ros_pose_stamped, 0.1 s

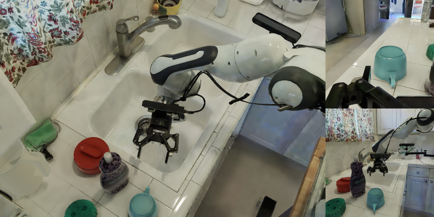R 591 154 98, -30 94 -17, 95 30 -1, 89. Camera 362 481 1007, 28 -48 -83, -87 -50 0
pose: {position: {x: 0.5915, y: 0.1536, z: 0.0980}, orientation: {x: -0.453, y: -0.617, z: -0.378, w: 0.520}}
gripper: {position: 0.0885}

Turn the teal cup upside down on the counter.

pose: {position: {x: 0.5908, y: 0.1545, z: 0.0993}, orientation: {x: -0.453, y: -0.617, z: -0.378, w: 0.520}}
gripper: {position: 0.0882}
